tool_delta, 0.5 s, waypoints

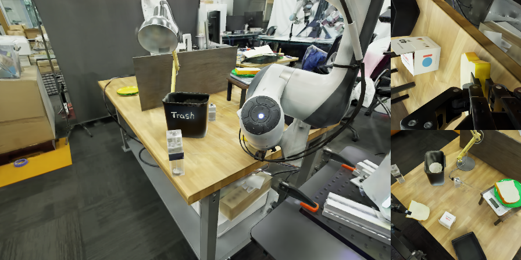R 230 372 550, 35 65 68, -33 76 -56, 10. Camera 445, -1 49 87, 100 2 0

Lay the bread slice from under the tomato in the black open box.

R500455477501502498490
